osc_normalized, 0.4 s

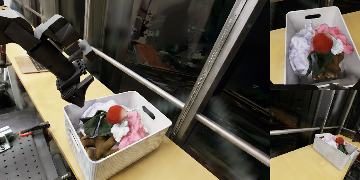R 426 5 261, 68 -8 -73, -15 -99 -2, 65. Camera 281 -387 560, 62 62 -49, 77 -60 22

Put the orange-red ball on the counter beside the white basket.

[0.176, -0.007, -0.014, 0.019, 0.107, -0.122, -0.72]
